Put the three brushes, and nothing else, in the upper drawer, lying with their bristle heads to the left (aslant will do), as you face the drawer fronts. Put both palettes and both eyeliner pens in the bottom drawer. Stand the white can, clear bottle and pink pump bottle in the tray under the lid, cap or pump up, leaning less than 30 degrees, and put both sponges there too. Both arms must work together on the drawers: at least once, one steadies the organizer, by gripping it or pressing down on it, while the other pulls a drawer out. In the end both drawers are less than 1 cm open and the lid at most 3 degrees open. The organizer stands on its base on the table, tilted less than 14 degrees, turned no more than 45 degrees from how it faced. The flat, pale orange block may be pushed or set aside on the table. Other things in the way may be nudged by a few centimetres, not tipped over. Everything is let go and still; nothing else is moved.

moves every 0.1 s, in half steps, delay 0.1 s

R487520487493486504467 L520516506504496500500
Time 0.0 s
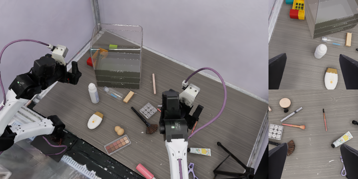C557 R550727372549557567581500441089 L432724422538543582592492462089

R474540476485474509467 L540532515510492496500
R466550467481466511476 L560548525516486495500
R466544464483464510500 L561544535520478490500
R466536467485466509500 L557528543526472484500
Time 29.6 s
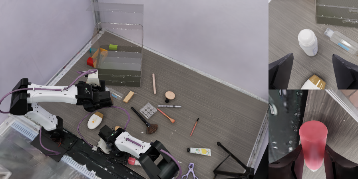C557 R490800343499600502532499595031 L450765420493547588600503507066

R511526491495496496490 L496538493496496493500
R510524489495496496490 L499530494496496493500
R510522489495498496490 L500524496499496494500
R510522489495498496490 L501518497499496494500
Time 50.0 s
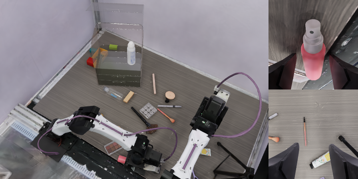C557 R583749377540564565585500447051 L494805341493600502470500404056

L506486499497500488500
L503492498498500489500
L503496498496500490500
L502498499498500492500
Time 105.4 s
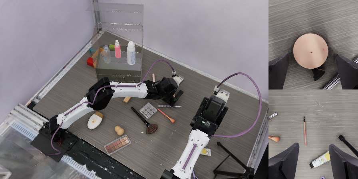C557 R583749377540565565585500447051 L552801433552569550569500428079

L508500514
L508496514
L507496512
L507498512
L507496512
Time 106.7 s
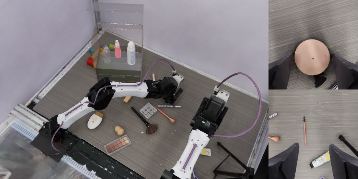C557 R583749377540565565585500447051 L553801435553568550570499428052

L501500497500500500485
L500500500500500500485
L500500500500500500485
L507488500501500495490
L514476503502500492490
L523462507503500486490
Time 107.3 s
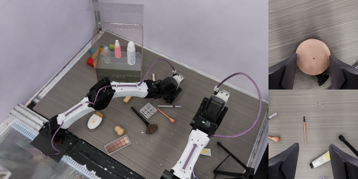C557 R583749377540565565585500447051 L553801435554568550569499428051

L529452508504500484490
L530448510506500482490
L526452508505500485490
L518466506503500489490
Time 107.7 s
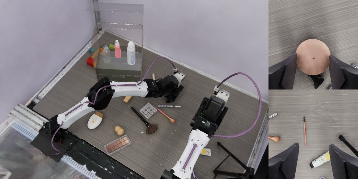C557 R583749377540565565585500447051 L557796436558563552569496428051

L511476503503500493490
L507484503
L504486502
L504488502
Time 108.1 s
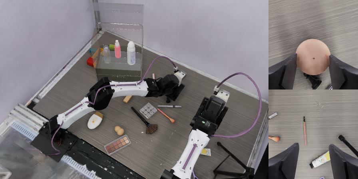C557 R583749377540565565585500447051 L558794437559562552569495428051

L503488501
L503488501
L503490501
L503490501
L501490502
L501490502
L501492502
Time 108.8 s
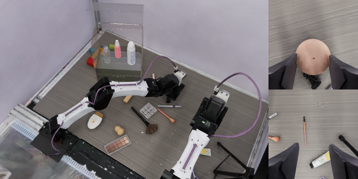C557 R583749377540565565585500447051 L558794437559561552569495428051

L500494500
L500494500
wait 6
L476488496498490501490
L454476493497482502490
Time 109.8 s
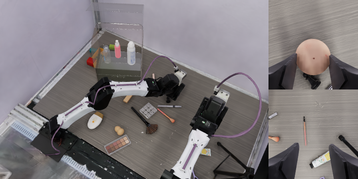C557 R583749377540565565585500447051 L558793437559561552569495428051

L427466488496472505490
L416444488495464503490
L416434486496462500490
L413440480494460501490
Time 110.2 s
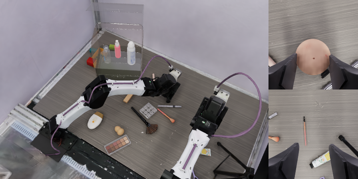C557 R583749377540565565585500447051 L548788437551563559578496437051

L404456477491458505490
L399472477489458509490
L393478479488458512490
L389476479488458512490
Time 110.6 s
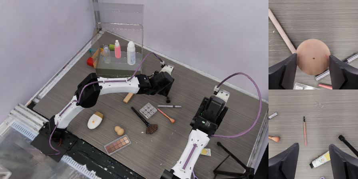C557 R583749377540565565585500447051 L538779435540564565587495451051

L388474477490458511490
L384470479490460511490
L384470479490462511490
L382472483491464512490
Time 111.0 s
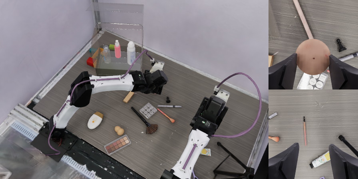C557 R583749377540565565585500447051 L525773433528567568594494467051

L380472487491466512490
L378474492489468513490
L378474495489472513490
L377472502491476512490
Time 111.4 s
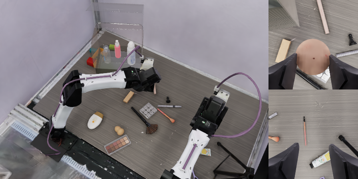C557 R583749377540565565585500447051 L513765431520570568597494478051

L374474509492478514490
L377474510491480512490
L383474508489484513490
L385478507489488513490
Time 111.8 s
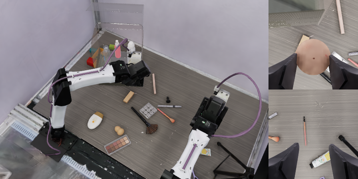C557 R583749377540565565585500447051 L498757434514571569599494486051

L387480503487490513490
L414496497488494515490
L416496497486498516490
L414498497484500517490
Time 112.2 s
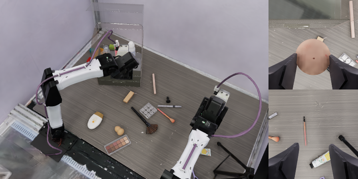C557 R583749377540565565585500447051 L486750436511572568599493491051

L406496499484500517490
L414496524486498516490
L433500543488500515490
L460516564488502515490
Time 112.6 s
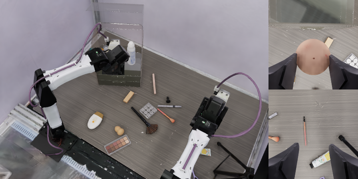C557 R583749377540565565585500447051 L475746441508574567600494494051

L481522577489504513490
L498528555488506512490
L509536558490508511490
L512536563489508509490
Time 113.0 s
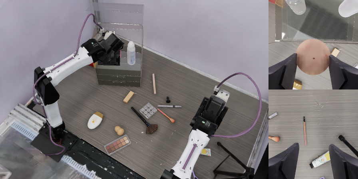C557 R583749377540565565585500447051 L472746452506575566600497495051

L512528554493506507490
L510536562493504507490
L510548562493506507490
L511574549491506505490
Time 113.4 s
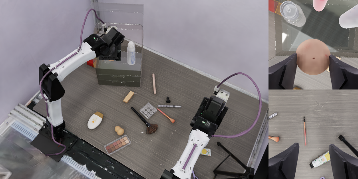C557 R583749377540565565585500447051 L473747461506575565600497494051

L507592535493504504490
L508590514491504505490
L510584505493504504490
L511564510
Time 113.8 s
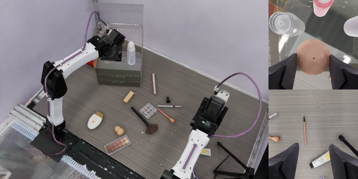C557 R583749377540565565585500447051 L473756465505577564600499493051

L508564509
L503558505494502501490
L503550505494500501490
L500548504494500501490
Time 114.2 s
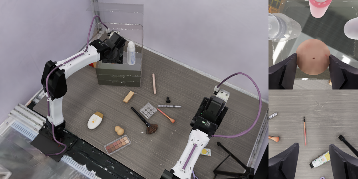C557 R583749377540565565585500447051 L475761466506576565600498493051

L497552502493500504490
L495550499491500505490
L495550499491500505490
L496548498491500505490
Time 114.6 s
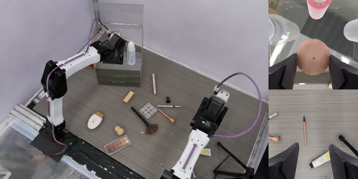C557 R583749377540565565585500447051 L475763467507575566600497493051

L493552497491500505490
L492550495490500506490
L492544495490500506490
L493538497491500505490
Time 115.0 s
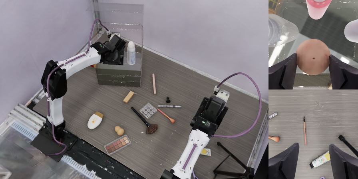C557 R583749377540565565585500447051 L475765467507575566600497493051

L493538497491500505490
L493538497491500505490
L492540495490500506490
L492538495490500506490
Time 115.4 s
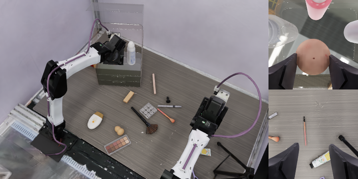C557 R583749377540565565585500447051 L475766467507575565600497493051

L495530496491502505490
L497520495495502503490
L499508494
hold
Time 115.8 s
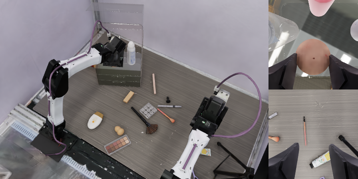C557 R583749377540565565585500447051 L474770467505578562600499493051

L500494500
L500494500
L500494500
L500494500
L500494500
L500494500
L500494500
L500494500
L500496500
L500494500502500499526
L500494500500500500526
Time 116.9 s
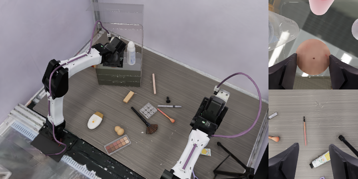C557 R583749377540565565585500447051 L474770467505578562600499492054

L501494502500500500522
L501496502
L500494500
L501494502
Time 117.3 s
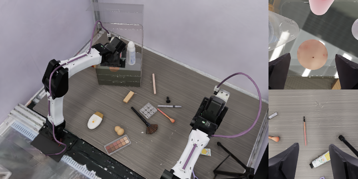C557 R583749377540565565585500447051 L474770467505578562600499492076

L501494502
L501496502
L500496500
L503482489
L503466477
L505448466
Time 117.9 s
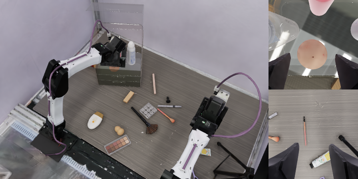C557 R583749377540565565585500447051 L474768467505578562600499492076

L506438459
L498430447
L487424445
L461424437502494499500
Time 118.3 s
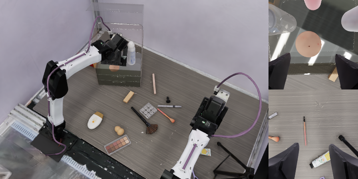C557 R583749377540565565585500447051 L476760461507579561599499489076

L444424431503494501500
L450450423499510503486
L462480418498524504486
L483520422493540507490
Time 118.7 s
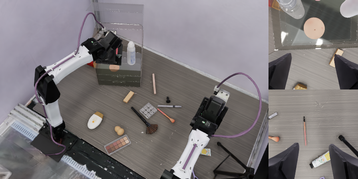C557 R583749377540565565585500447051 L470747451511576564599497487063

L503546428489550509500
L521548438491556508500
L530544442493560504500
L533538442496562500500
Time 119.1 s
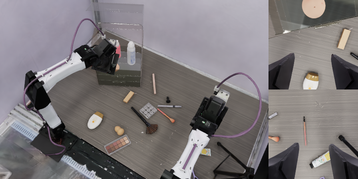C557 R583749377540565565585500447051 L468754441520581555593501464062

L533532442496562498500
L533532442496562498500
L535532441497562499500
L533536440496564500500
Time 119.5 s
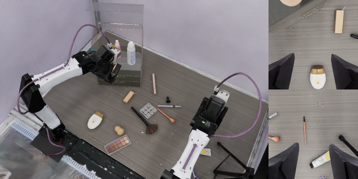C557 R583749377540565565585500447051 L470758432533583545580500440062

L532538438497564502500
L530538437496564500500
L529536436496562500500
L526536435496562500500
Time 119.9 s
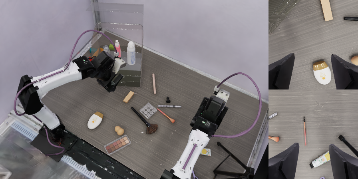C557 R583749377540565565585500447051 L473763424541585532560500420062

L526536435497562502500
L525538433497564502500
L525538433497564502500
L524540432497564502500
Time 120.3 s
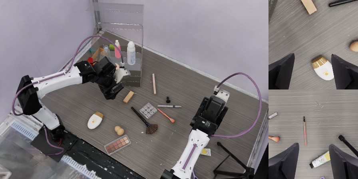C557 R583749377540565565585500447051 L475767415546587518536500407062

L524540432497564502500
L521542431497562502500
L521544431496562505500
L518548430496562505500
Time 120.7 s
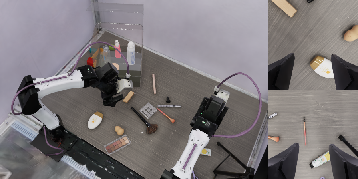C557 R583749377540565565585500447051 L477771406547588505508501400062

L518550430495562508500
L515558428495562510500
L515560428495562510500
L509560427495562510500
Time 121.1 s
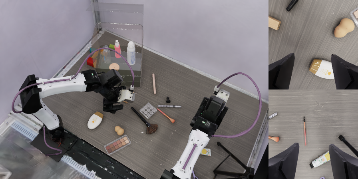C557 R583749377540565565585500447051 L480775397545589493480502402062

L507560428495562510500
L503548444495546508500
L503548447495542510500
L500546451495538510500
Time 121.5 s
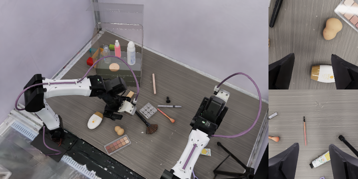C557 R583749377540565565585500447051 L481779390540590484457503410062

L501546448495538510500
L497540457494530509500
L496534463493526507500
L495532465493524507500
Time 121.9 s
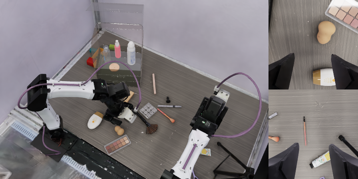C557 R583749377540565565585500447051 L482781386536591480445504417062

L494534464494524509500
L495536461492524510500
L495534461492522510500
L493534462492522510500
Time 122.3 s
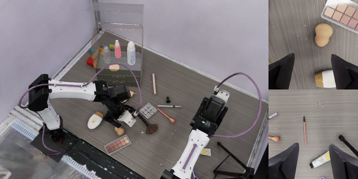C557 R583749377540565565585500447051 L483783384533592478437504422062

L494530466492518510500
L491526470492514510500
L490524476491508508500
L491520477491506508500
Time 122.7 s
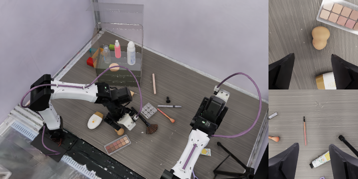C557 R583749377540565565585500447051 L483784382531592477433504426062

L491520477491506508500
L490520480491506508500
L491520482493504507500
L490514487494502506500
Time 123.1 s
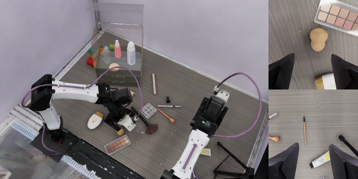C557 R583749377540565565585500447051 L483786381530592474432501427062

L490510492
L492508495
L495506499
L496502500
